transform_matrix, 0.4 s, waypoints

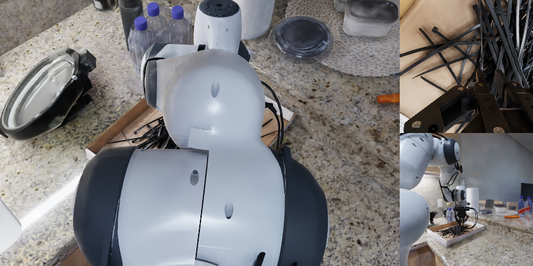R 616 279 61, 0 2 -100, -59 81 2, 18. Camera 98 12 861, 49 28 -82, 50 -86 0
matrix: -0.807 -0.591 0.002 0.616 -0.591 0.807 0.023 0.279 -0.016 0.018 -1.000 0.061; gripper: 0.018

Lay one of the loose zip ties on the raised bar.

matrix: -0.789 -0.614 0.001 0.613 -0.614 0.789 0.001 0.271 -0.001 0.000 -1.000 0.030
